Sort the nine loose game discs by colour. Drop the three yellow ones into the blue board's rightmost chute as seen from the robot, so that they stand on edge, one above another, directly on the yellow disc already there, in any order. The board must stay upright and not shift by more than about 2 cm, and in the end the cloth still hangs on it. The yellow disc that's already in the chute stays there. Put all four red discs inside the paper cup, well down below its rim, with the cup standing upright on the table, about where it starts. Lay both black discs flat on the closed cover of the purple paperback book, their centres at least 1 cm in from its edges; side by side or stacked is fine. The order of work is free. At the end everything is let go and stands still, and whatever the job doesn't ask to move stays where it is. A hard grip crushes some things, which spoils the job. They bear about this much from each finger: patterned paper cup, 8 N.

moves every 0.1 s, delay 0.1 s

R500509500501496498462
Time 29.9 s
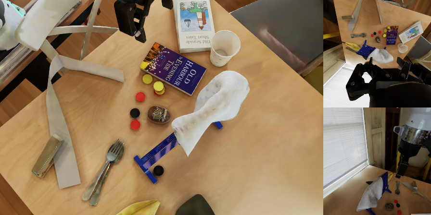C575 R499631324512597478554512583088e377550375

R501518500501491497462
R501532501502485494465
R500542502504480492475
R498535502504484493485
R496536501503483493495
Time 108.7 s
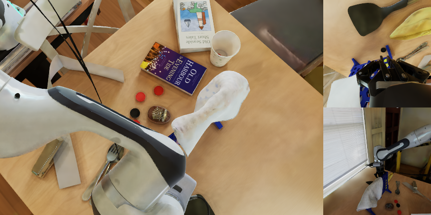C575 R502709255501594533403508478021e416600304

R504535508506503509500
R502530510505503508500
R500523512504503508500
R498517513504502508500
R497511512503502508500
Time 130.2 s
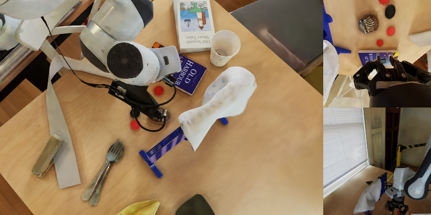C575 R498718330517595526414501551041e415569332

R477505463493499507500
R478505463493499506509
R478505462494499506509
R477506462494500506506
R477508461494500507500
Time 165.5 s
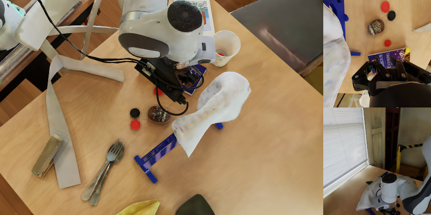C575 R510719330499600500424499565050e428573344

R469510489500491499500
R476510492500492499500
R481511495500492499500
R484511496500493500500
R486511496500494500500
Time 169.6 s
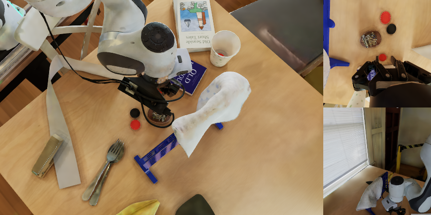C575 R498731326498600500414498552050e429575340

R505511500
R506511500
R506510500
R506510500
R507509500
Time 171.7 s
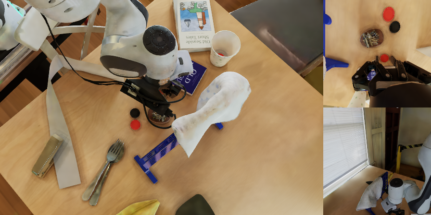C575 R499734326499600500414499551050e431578339

hold
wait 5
R499499501500500500460
R499499501500500500460
R499499501500500500460
R499499501500500500463
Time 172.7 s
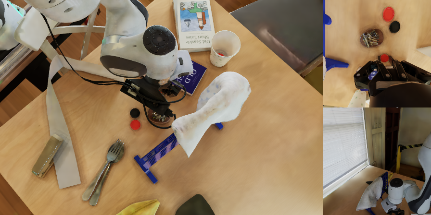C575 R499734326499600500414499552030e431578339

R499499501500500500470
R499499501500500500470
R499499501500500500470
hold
hold
hold
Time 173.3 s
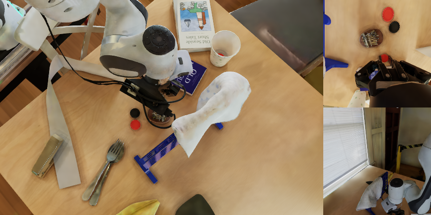C575 R499734326499600500414499552030e431578339

hold
R505486502500503500490
R510473505500506500490
R520455513501511500490
R527442521501514501490
R538441533501517501490
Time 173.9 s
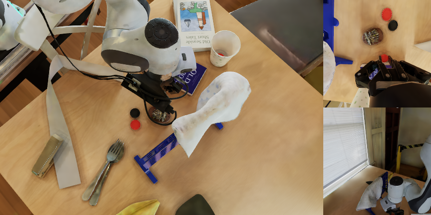C575 R502727327500600499418501557030e429575341

R546445541501518501490
R546459541502516501490
R544471537503514501490
R541480530503513501490
R532488520503510502490
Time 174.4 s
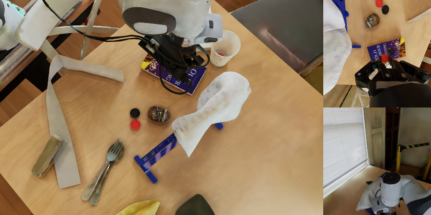C575 R517708341501600498429502571030e426569351

R535491518503510502490
R540492518503511502490
R547493520504512502490
R541497517504509502490
R544498515504509502490
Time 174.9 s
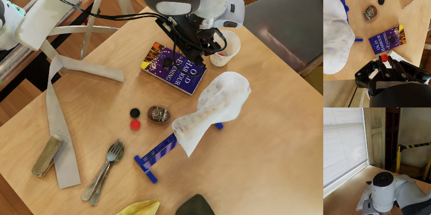C575 R529700348501600497440503580030e429571354

R546499514504510502490
R551498514503511501490
R544501512503509501490
R542515511503508502490
R541528511503508502490
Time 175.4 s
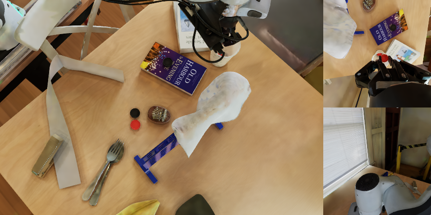C575 R541696352501600497448503585031e435576355

R532544507504506502490
R524555505503504502490
R516547503503503502490
R514540501503502501490
R513533501
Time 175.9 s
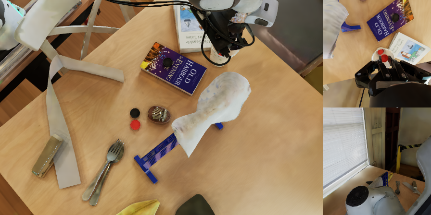C575 R547707354499600499452501588031e442585356

R513523500
R512517501
R511512501501500499514
R510510501501500499509
R510510501501500499509
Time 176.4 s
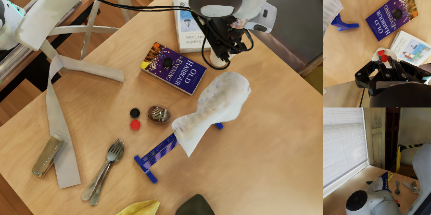C575 R548712354498600499453500588037e445589355

R509510500
R508510500
R506508501
R504504501
R502501501
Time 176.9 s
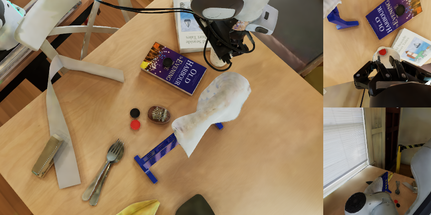C575 R550715354499600499454500589039e446591356

R500498501
R499497500
R498498500
R497485500
R495472500
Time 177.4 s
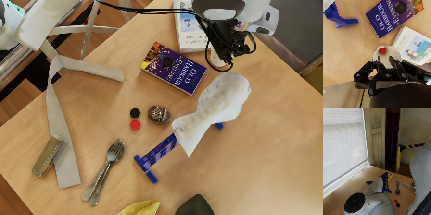C575 R551715354500600500453500588039e446591356

R490451499
R482433498
R465443495500497502500
R449459493500495503500
R436479490501493503500
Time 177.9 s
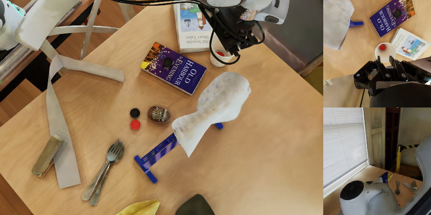C575 R550698353502600500451501587039e441583356

R443492493501495503500
R444497493501495502500
R444499494501494501500
R440499494501493500500
R449497496500495500500
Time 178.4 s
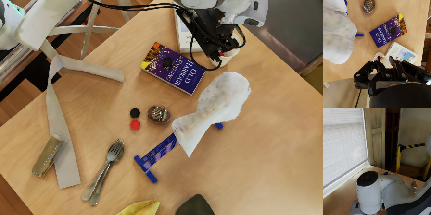C575 R536697348499600500446499584039e433574355

R448497493500494499500
R447498492500494499500
R443500489500493499500
R451499491500494500500
R452500488500494500511
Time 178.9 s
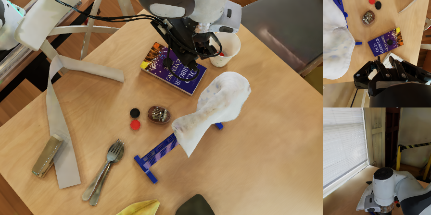C575 R522699344499600500440499580039e425567354

R452502486500493500511
R450505482501492499508
R458504487501494499500
R459505483500494499500
R460507481500493499500
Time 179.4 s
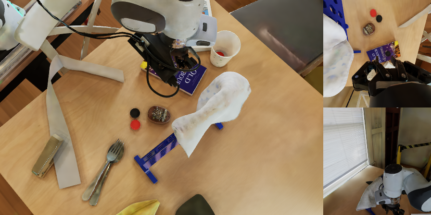C575 R509702336499600501434499575050e419564352

R459509477500492499500
R465507481500494500500
R467509478500494500500
R469510475499493500500
R468513470499492499500
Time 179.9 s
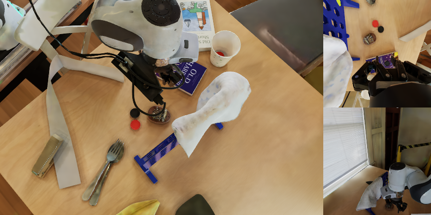C575 R498707326499600501428498569050e416563349

R473511476499494499500e490499486
R474514474499494500500e493502483
R476517472499493500500
R476521469500491500500
R481519477500492500500
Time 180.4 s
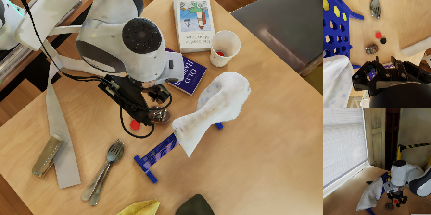C575 R491711315499600501424499565050e415563344

R481521476500492500500
R482521475499492500500
R482521473499492500500
R484519474499493500500
R488521480499493500500
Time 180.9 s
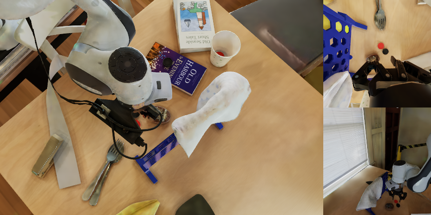C575 R483718303499600501419499559050e416567337

R493521487499494500500
R496520493499494500500
R497519496500495500500
R498516496500495500500
R498513496499496499500
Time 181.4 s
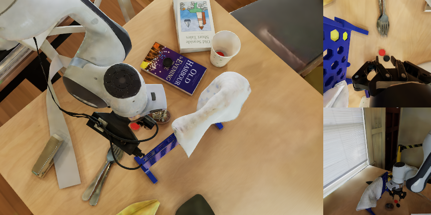C575 R481725300499600501417498555050e417570333

R498512495499496499500
R497511496499496500500
R497511497499496500500
R498509498499497500500
R498506499
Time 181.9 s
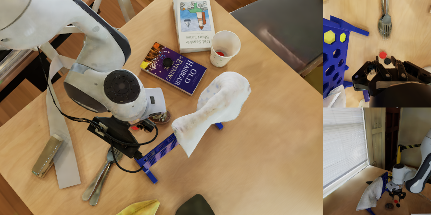C575 R481728298499600501416499553050e419573331

R499504500
R499502500
R499502501
R499502501
R499502501
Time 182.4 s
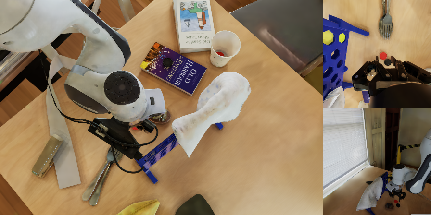C575 R481729298499600500415499552050e419573330

hold
hold
R499500502
R500499503
R500499503
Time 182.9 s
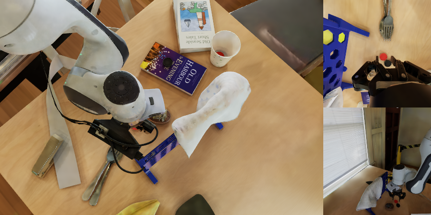C575 R481729297499600500414499551050e419574329

R500499503
R499499502
R499499501
R498499501
hold
hold
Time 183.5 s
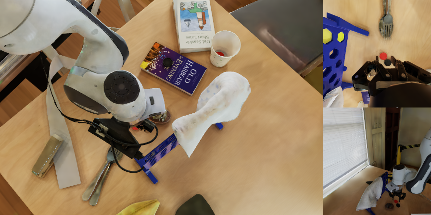C575 R481729298499600500415499552050e419574329

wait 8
R500502499
R501505498
R501507498
R501509498
R501512498
R501513498
R501513497
R501512497
R501512496
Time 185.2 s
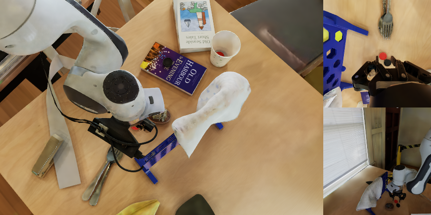C575 R481730298499600500414499552050e419574329

R501511496
R501511496
R501511496
R501510495
R501510495
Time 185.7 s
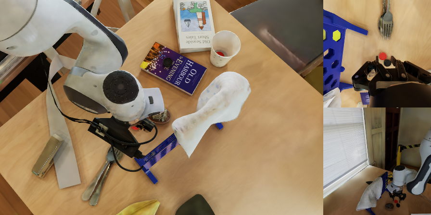C575 R480731299499600500414499552050e420575329

R501509495
R501509495
R502508496
R503506497
R504504498
R504501499
R503500500
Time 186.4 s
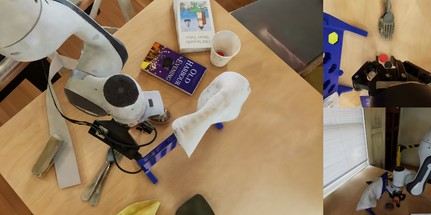C575 R480734298499600500415499552050e421576328

hold
hold
R498499500
R498499500
R498499500
R498499501
R498499501
R498499501
R498499501
R498499501
R498499501
R498499501
R498499501
R498499501
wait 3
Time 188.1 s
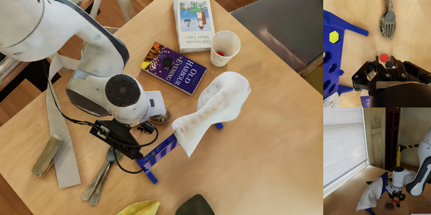C575 R481734298499600500415499552050e422577328

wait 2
R500498500500500500460
R500498500500500500460
R500498500500500500460
R500499500501500500463
R499499500501500500470
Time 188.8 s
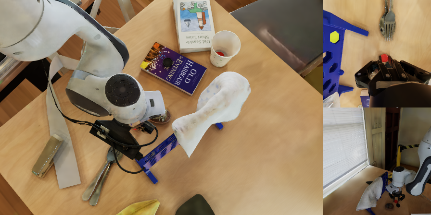C575 R481734298499600500415499552030e421576328

R500500500501499500470
R501500501501499500470
R502500502
R502500502
hold
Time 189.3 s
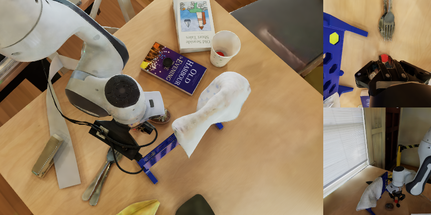C575 R480733298499600500415499552030e421576328

hold
R503490506500502500490
R505479513500504500490
R512463526500508500490
R516451538500511500490
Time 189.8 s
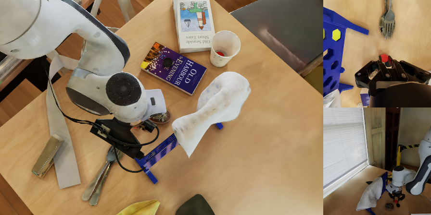C575 R482731299499600501414499552030e420575329

R521453542499512500490
R524459543499512500490
R525468540499512500490
R517481528500510500490
R520487526500510500490
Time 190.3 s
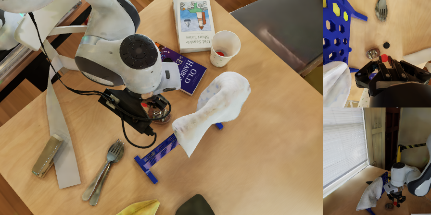C575 R492715314499600500420499560030e417566340

R524489526500510500490
R531488530500511500490
R528490524500509500490
R531489525500510500490
R533488525500510500490
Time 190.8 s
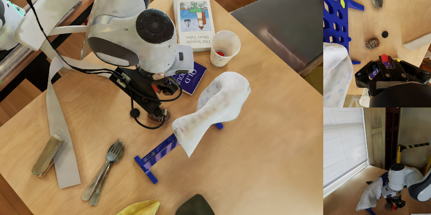C575 R498711322499600500425499566030e418565344

R537487528500511500490
R531491523501509500490
R534492523501509500490
R537493523501510500490
R542493526501511500490
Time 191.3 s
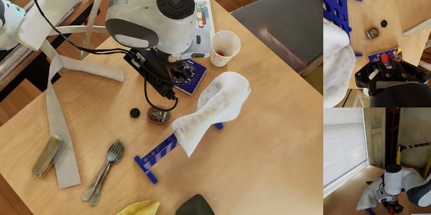C575 R508706331499600500430500571030e420565348

R536498522501510500490
R539500523501510500490
R542501522501510500490
R547500524501511500490
R540502519501509501490
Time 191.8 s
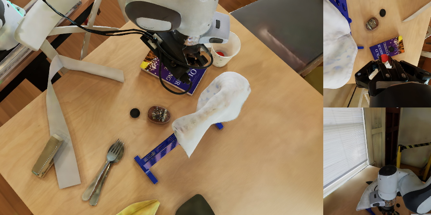C575 R519701338500600499436500577030e423567351

R542503519501509501490
R545503519501510501490
R550502521501511500490
R542504517501509500490
R544505518501509500490
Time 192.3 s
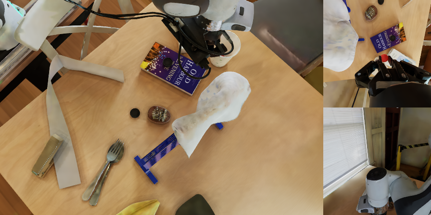C575 R531697345500600500442500581030e429571352

R546506518500510501490
R549506519500511501490
R547520518500510501490
R542535516500509501490
R531550509500507501490
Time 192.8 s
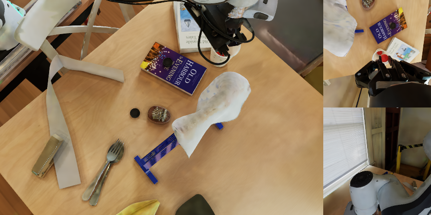C575 R544695352500600501448499586030e436578354

R522560504499505501490
R516555500499504500490
R515546499498504499490
R515531499498504498490
R514519499497503497490
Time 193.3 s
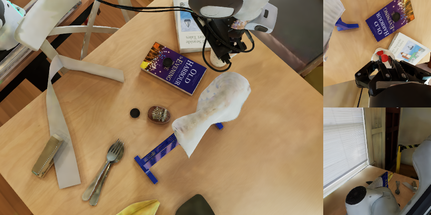C575 R547710354497600503451496587030e444587353

R514512500497503497514
R512510500497503498509
R511510500497503498509
R510511499497503498500
R509511500497502498500
